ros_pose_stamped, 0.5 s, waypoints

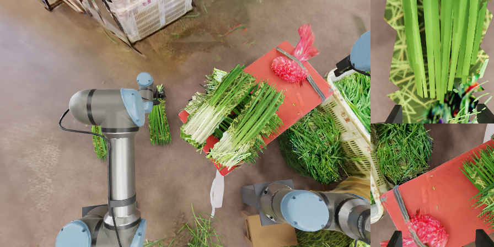R 406 -575 712, 0 1 -100, -4 100 1, 87. L 642 138 100, 1 0 -100, -2 100 0, 88. Camera 148 -20 1329, 25 -1 -97, -13 -99 -2
right_pose: {position: {x: 0.4059, y: -0.5746, z: 0.7118}, orientation: {x: -0.020, y: 1.000, z: 0.004, w: 0.002}}
right_gripper: {position: 0.0872}
left_pose: {position: {x: 0.6421, y: 0.1384, z: 0.0999}, orientation: {x: -0.008, y: 1.000, z: 0.001, w: 0.005}}
left_gripper: {position: 0.0876}

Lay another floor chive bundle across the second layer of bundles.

right_pose: {position: {x: 0.4058, y: -0.5746, z: 0.7117}, orientation: {x: -0.019, y: 1.000, z: 0.004, w: 0.003}}
left_pose: {position: {x: 0.6197, y: 0.1387, z: 0.0423}, orientation: {x: -0.008, y: 1.000, z: 0.003, w: -0.001}}
